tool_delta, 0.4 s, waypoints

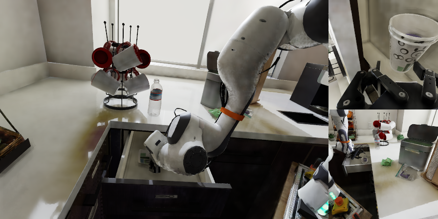R -13 459 559, -36 57 74, 9 81 -58, 75. Camera 369, 5 41 91, 99 -12 0

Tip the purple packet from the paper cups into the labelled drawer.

R503496490499499500514
